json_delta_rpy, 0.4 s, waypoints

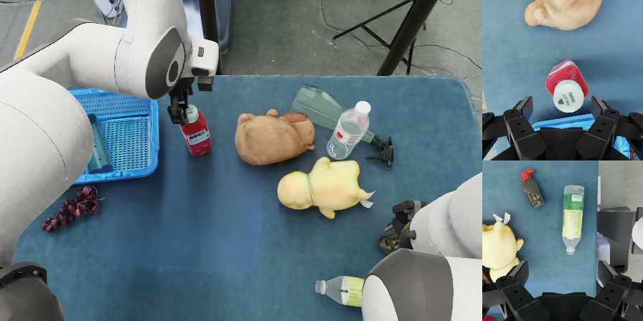R 328 -259 294, -2 1 -100, -100 1 2, 85. L 657 136 193, 1 0 -100, -100 0 -1, 72. Camera 245 -33 860, 39 5 -92, 6 -100 -2

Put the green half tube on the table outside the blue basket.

{"left": {"position": {"x": -21.0, "y": 132.9, "z": 39.9}, "rotation": {"roll": -0.1, "pitch": 0.8, "yaw": -27.1}, "grip": 0.91}}
